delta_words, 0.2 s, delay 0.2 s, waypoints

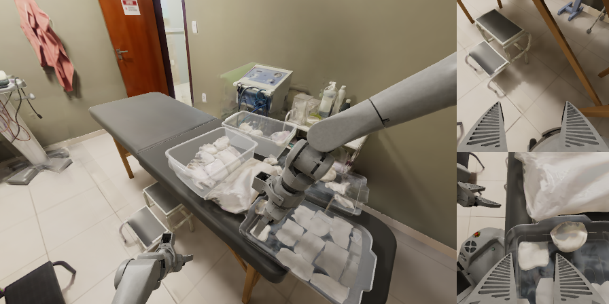R 133 583 367, -15 98 13, 67 0 74, 78. L -209 848 375, -1 88 48, 100 -1 3, 119. Base. Camera 648, 1 59 81, 100 -2 0

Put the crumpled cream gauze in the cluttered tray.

R right 3 up 19 near 3 tipaway 1 open 8 L right 0 B500500500
